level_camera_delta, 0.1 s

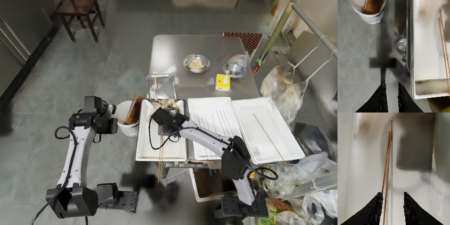R -10 829 438, -13 89 44, 99 12 4, 28. L -255 736 399, 16 90 40, 99 -15 -7, 18. Camera 951, 0 84 55, 100 0 0

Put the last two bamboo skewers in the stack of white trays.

R485512505500505497501 L500500500500500500499
